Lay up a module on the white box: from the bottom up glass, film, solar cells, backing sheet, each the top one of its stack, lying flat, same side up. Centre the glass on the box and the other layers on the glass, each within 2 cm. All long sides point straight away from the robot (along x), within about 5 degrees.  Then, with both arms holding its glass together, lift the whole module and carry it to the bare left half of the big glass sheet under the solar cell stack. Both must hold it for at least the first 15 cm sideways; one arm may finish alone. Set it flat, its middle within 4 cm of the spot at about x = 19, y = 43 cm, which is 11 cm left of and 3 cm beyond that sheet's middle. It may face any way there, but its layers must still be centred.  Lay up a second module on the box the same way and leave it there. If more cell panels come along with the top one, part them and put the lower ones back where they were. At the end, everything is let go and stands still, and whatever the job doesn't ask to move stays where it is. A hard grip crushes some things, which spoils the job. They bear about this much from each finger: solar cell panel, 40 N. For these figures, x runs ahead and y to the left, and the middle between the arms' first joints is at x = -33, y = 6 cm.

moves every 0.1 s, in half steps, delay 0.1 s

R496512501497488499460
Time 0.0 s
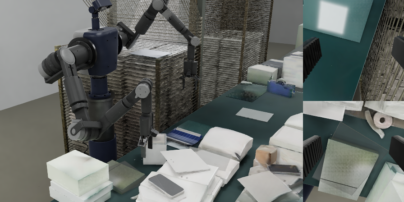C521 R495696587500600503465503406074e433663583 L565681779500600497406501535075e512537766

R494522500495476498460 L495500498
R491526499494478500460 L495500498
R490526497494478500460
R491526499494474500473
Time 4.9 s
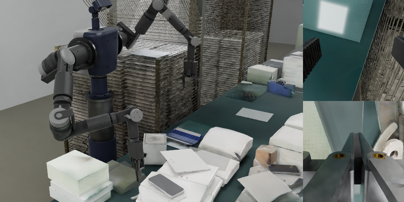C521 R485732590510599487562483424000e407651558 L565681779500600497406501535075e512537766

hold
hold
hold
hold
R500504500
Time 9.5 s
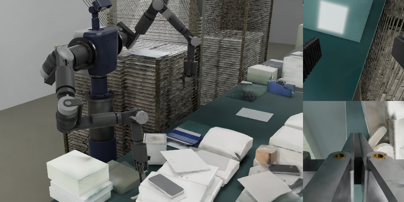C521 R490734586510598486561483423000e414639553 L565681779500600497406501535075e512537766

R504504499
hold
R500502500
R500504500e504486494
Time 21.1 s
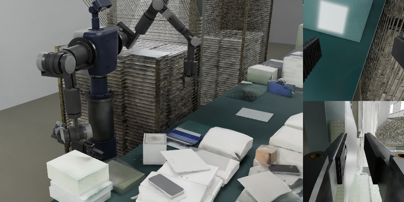C521 R432732649586509450507400495020e394690628 L565681779500600497406501535075e512537766

R477508485497500497500
R479506484
R482506485497500497500
R486506486e475500495
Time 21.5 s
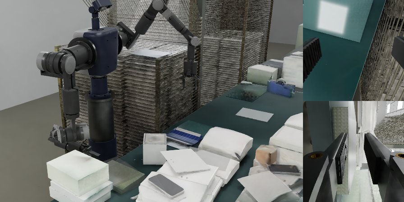C521 R428734646586506449505400497020e390690628 L565681779500600497406501535075e512537766

R487506488e476500492
R484506487497502499500
R488504490
R490504491
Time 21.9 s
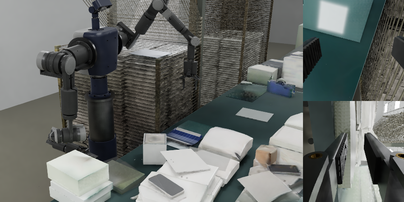C521 R426735644586504449503400498020e386690627 L565681779500600497406501535075e512537766

R492504490
R493504492499500498500
R493502492
R492502495
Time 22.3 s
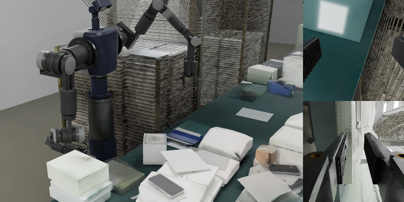C521 R424736642586503449502400499020e385690626 L565681779500600497406501535075e512537766

R493502494497500499500
R493502494
R494502496
R497502497
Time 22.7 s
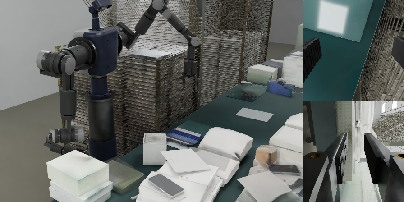C521 R423736641586502449502400500020e383690626 L565681779500600497406501535075e512537766

R497502497
R497502497
R496502495499502498500
R496500495
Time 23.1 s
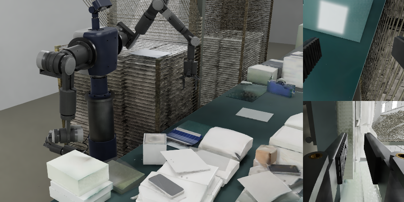C521 R422736640586501449502400500020e383690626 L565681779500600497406501535075e512537766

R495500498
R495502498
R497502497
R497502497
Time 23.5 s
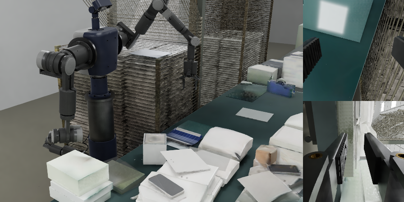C521 R421737639586501448501400500020e382690627 L565681779500600497406501535075e512537766

R497502497
R497500497
Re489498498
Re489498498
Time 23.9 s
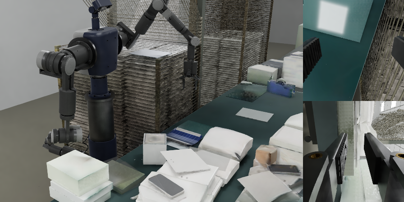C521 R421737639586500448501400500020e382690626 L565681779500600497406501535075e512537766

R497502497
hold
hold
hold
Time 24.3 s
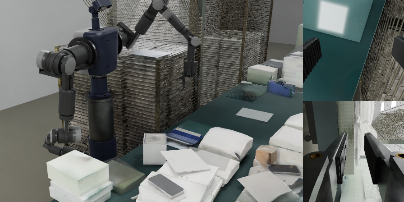C521 R421737638585500448501400500020e381690625 L565681779500600497406501535075e512537766

R511500494
R521500488
R526500484
R526500484
R526498484
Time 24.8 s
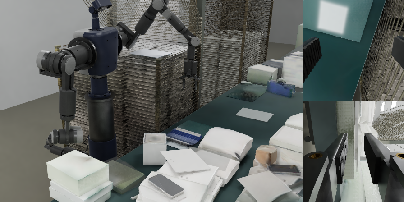C521 R424737637586501448501400500020e383690624 L565681779500600497406501535075e512537766

R526498484
R522500485
R519500489499500498495
R517500489499500498495
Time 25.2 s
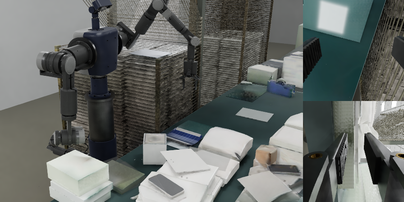C521 R429737634586500448501400500020e386689620 L565681779500600497406501535075e512537766

R511500494499500498481
R503500497500500500485
R502500499500500500494
hold
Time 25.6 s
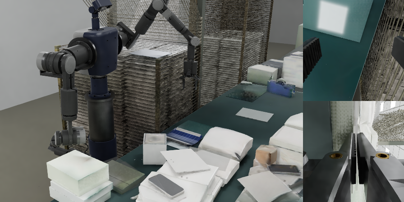C521 R430737633586500448500400501002e388689619 L565681779500600497406501535075e512537766

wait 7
R500498500
R500486500
R502474499
R502456499
R502442499
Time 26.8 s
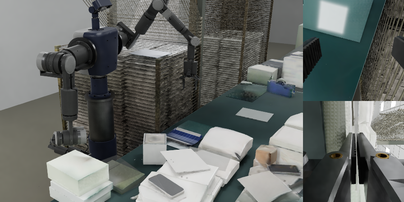C521 R430733633585500448501400501002e389689617 L565681779500600497406501535075e512537766

R502466499
R502492499
hold
hold
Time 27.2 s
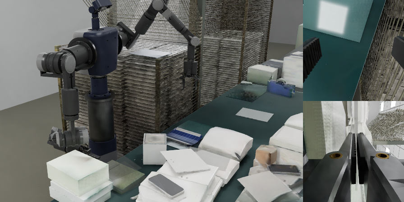C521 R430727633585500448501400500002e393688614 L565681779500600497406501535075e512537766

R529464504500490500499
R559430510500478500499
R575420519501474497499
R576424527501474497499e567474450
R554452525502482499499e533482462
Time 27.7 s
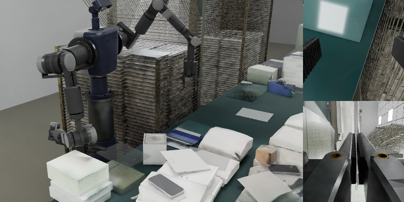C521 R440716635591500459501400501002e403686608 L565681779500600497406501535075e512537766

R530478512500492500499
R520488514500494500499
R521488516500494500499
R521488518500494500499
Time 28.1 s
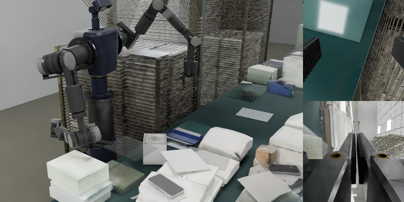C521 R448709639595500468501400501002e409683603 L565681779500600497406501535075e512537766

R521488518500494500499
R521486518499494498499e511494494
R518488513501494497499e508496493
R517494511500496500499
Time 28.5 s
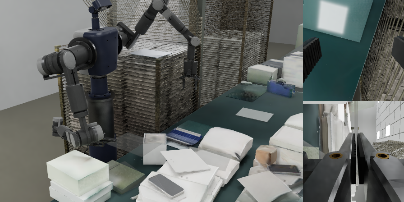C521 R453707644596500473500400501002e413682602 L565681779500600497406501535075e512537766

R521494516500494500499
R523492517500494500499
R523492517500494500499
R523494517502494499499
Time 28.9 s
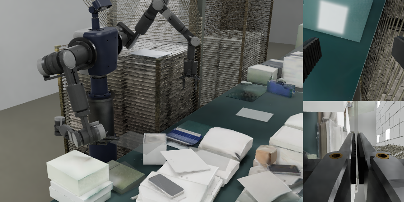C521 R456706646597500476501400502002e415681601 L565681779500600497406501535075e512537766

R523494517500494500499
R523492517500494500499
R518494515
R520496514499496498499
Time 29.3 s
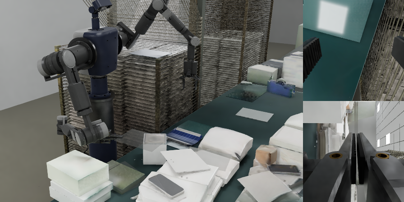C521 R461705650598501481501400501002e419679601 L565681779500600497406501535075e512537766

R523498517500494500499
R525496516500494500499
R525496514500494500499e530488506
R525496514499494498499e532488505
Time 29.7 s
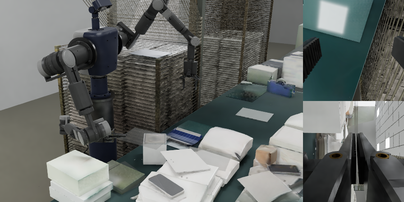C521 R466704653599501485501400502002e423678601 L565681779500600497406501535075e512537766

R528494517501492497499
R528496517502494499499
R521496511500496500499
R519500512500496500499
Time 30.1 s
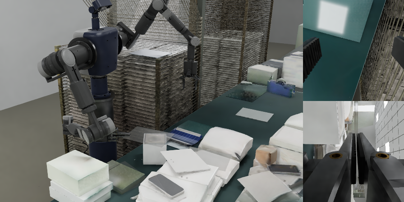C521 R471704656599501490501400502002e428676602 L565681779500600497406501535075e512537766

R520502514500494500499
R520502514
R519502512499496498499
R518500513
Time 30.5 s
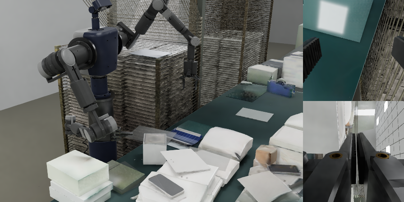C521 R474705659600501493501400501002e431674601 L565681779500600497406501535075e512537766

R514500510500496500499e520492508
R512502510e520492508
R514500510
R512500508500498500499
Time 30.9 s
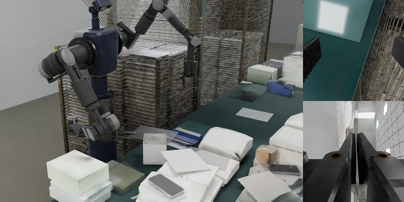C521 R477705661600501496501400501002e433673602 L565681779500600497406501535075e512537766

R511500507500496500499
R508500505
R508500504
R506500504
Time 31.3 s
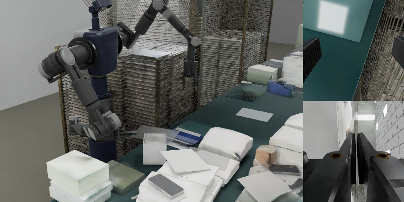C521 R479705663600501497501400502002e435672602 L565681779500600497406501535075e512537766

R503502503
R503506501
R502506499e509498507
R500504500e510498509
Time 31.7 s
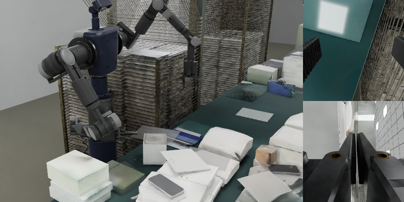C521 R480706663600501497501400501002e435672603 L565681779500600497406501535075e512537766

R501504504
R501504502501498497499
R501504502
R500506500
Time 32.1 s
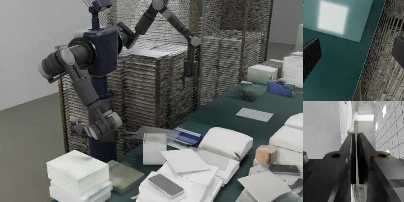C521 R480707663600500498500400501002e436672604 L565681779500600497406501535075e512537766

R500504500
R500504500
R500506500
R500506500
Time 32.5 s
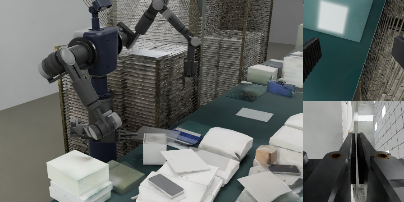C521 R481708663600500498500400501002e436672604 L565681779500600497406501535075e512537766

R501504502e507498508
R501504502e510498509
hold
hold
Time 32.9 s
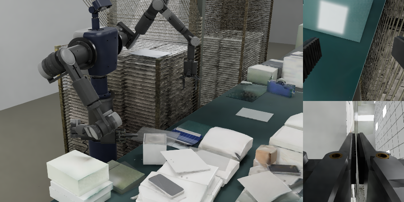C521 R480709663600500498500400501002e436673605 L565681779500600497406501535075e512537766

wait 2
R500502500
R499504498
R499506498
R500506500
R498506501
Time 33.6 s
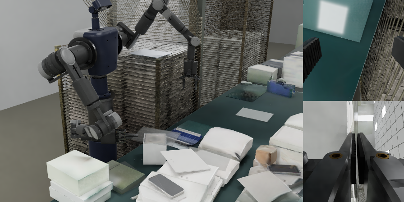C521 R481709663600500498500400501002e436673605 L565681779500600497406501535075e512537766

R498506501
R500506500
R499504498
R499504498
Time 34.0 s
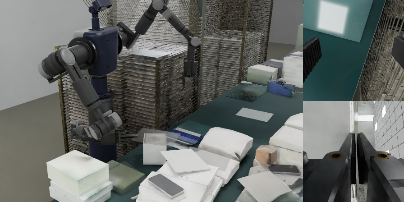C521 R481710663600500498500400501002e436673606 L565681779500600497406501535075e512537766

R500506500
R500506500
R498506501
R500506500
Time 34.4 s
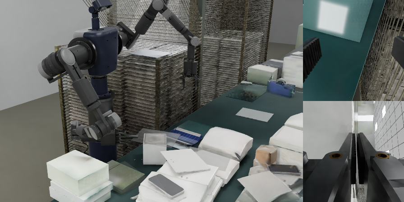C521 R481711663600500498500400501002e436673606 L565681779500600497406501535075e512537766

R500504500
hold
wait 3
R500500500499500503518
R500500500499500503518
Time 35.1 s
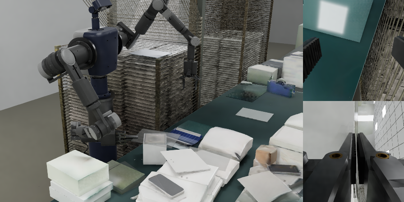C521 R480712663600500498500400501003e435673606 L565681779500600497406501535075e512537766

R498500501500500500516
R500500500500500500505
hold
hold
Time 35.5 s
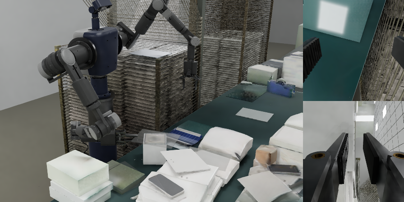C521 R480712663600500498500400501018e435673606 L565681779500600497406501535075e512537766

hold
R500502500
R500504500
R491502499
R483502500
R481502501
R481502501
R483502500
R489502500
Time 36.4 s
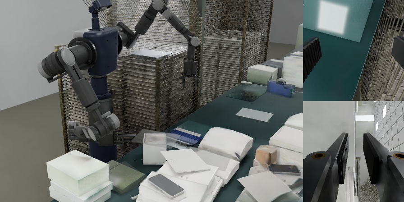C521 R477712663600500498500400501018e434675606 L565681779500600497406501535075e512537766

R492502501
R489500500
R487500500
R490502502
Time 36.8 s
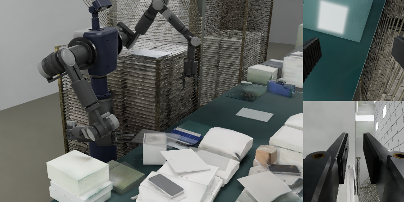C521 R475712663600500498500400501018e432675607 L565681779500600497406501535075e512537766

R490502502
R491500499
R492500501
R494500500
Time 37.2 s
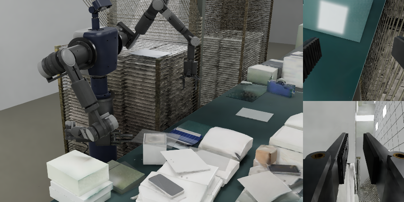C521 R473712663600500498500400501018e431676607 L565681779500600497406501535075e512537766

R494502500
R494502500
R494500500
R496500500
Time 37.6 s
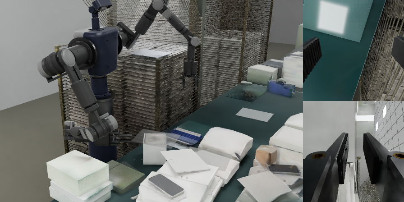C521 R472712664600500498500400501018e431676607 L565681779500600497406501535075e512537766

R496500500
R494500500
R494500502
R494502502
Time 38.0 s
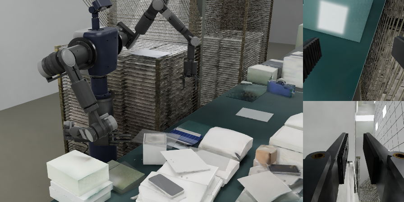C521 R471712663600500498500400501018e430677607 L565681779500600497406501535075e512537766

R496502500
R496500500
R496500500
hold
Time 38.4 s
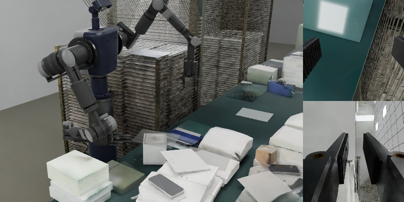C521 R470712664600500498500400501018e430677607 L565681779500600497406501535075e512537766

hold
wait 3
R534468505501506502500
R569438508502512506500
R593426510507514506500
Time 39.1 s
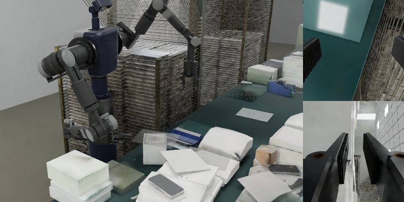C521 R471711663600502496502400502018e431676607 L565681779500600497406501535075e512537766

R598428511507514506500
R570452506506510504500
R542474504505506502500
R530488500501504504500
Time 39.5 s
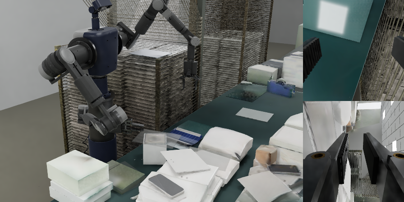C521 R489698665599507487507400498018e443669609 L565681779500600497406501535075e512537766

R530488500501504504500
R530488500503504503500
R528488500503504503500
R528488500501504504500
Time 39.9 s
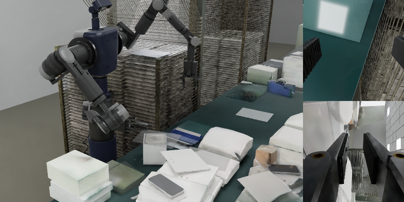C521 R494696665598510485510401496018e446667608 L565681779500600497406501535075e512537766

R528490500
R529494498503504503500
R528498496504504505500
R530500495503504508500
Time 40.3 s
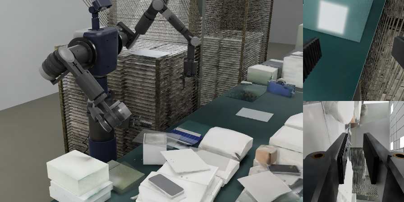C521 R500695666597514482513401494018e448664608 L565681779500600497406501535075e512537766

R530500495503504508500e521478499
R530500495502504506500e523478500
R531498497501502504500
R531498497504502505500
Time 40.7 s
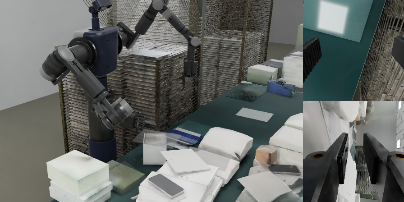C521 R505696664596519480518402493018e451661607 L565681779500600497406501535075e512537766

R528500496502504506500
R527504492503504508500
R528506494503502509500
R529506491503502509500e521472494
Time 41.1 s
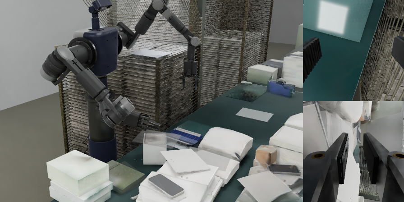C521 R512697665594525479524403489018e454658606 L565681779500600497406501535075e512537766

R529506491503504509500e524470495
R531504493503502508500
R529506491503502508500
R526506490503504508500
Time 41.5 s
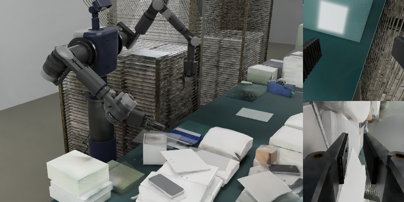C521 R516699664592532479530406487018e457654604 L565681779500600497406501535075e512537766

R526506490504504511500e521468492
R528508490503502514500e524460489
R533502490502502512500
R529504487505502513500
